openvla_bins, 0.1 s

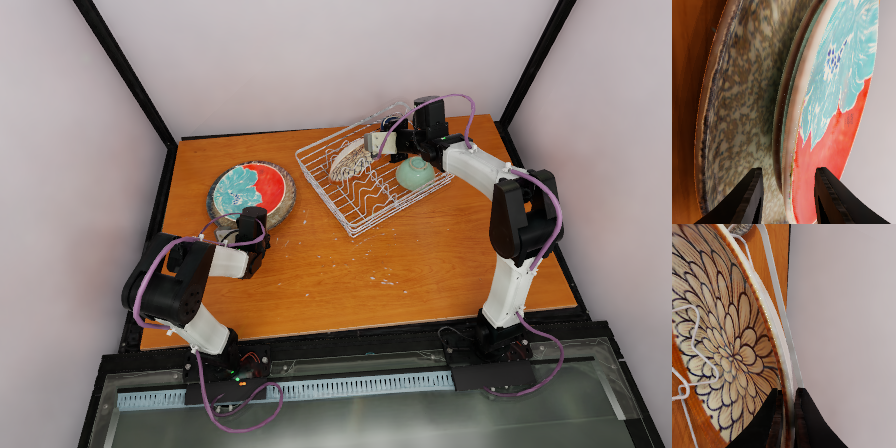R 99 -225 924, -69 -22 69, -8 -92 -37, 5. L -228 -9 986, -18 -40 90, -17 -89 -43, 25. Camera 883, -3 -52 -86

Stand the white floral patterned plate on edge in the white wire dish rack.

128 128 129 127 128 128 0 128 128 128 128 128 128 70
